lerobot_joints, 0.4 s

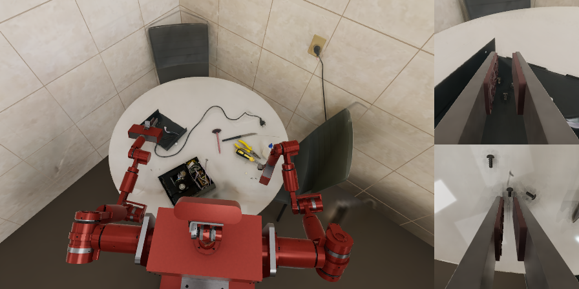R joints 144 -87 -106 -74 18 125 -53, 415 -258 21, 0 0 -100, 94 -33 0, 8. L joints -107 -92 98 -83 3 31 -4, 698 374 67, 93 -11 -36, -12 -99 0, 12. Camera -119 -17 1225, 51 2 -86, 7 -100 3
{"right_j1.pos": 144.0, "right_j2.pos": -87.0, "right_j3.pos": -106.3, "right_j4.pos": -73.8, "right_j5.pos": 17.9, "right_j6.pos": 125.0, "right_j7.pos": -52.8, "right_grip.pos": 8, "left_j1.pos": -107.1, "left_j2.pos": -92.0, "left_j3.pos": 98.2, "left_j4.pos": -82.5, "left_j5.pos": 3.4, "left_j6.pos": 31.1, "left_j7.pos": -4.1, "left_grip.pos": 13}

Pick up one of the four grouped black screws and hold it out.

{"right_j1.pos": 143.7, "right_j2.pos": -87.2, "right_j3.pos": -106.0, "right_j4.pos": -73.5, "right_j5.pos": 17.2, "right_j6.pos": 124.6, "right_j7.pos": -51.3, "right_grip.pos": 8, "left_j1.pos": -106.8, "left_j2.pos": -92.1, "left_j3.pos": 98.2, "left_j4.pos": -82.2, "left_j5.pos": 3.4, "left_j6.pos": 30.9, "left_j7.pos": -4.1, "left_grip.pos": 12}
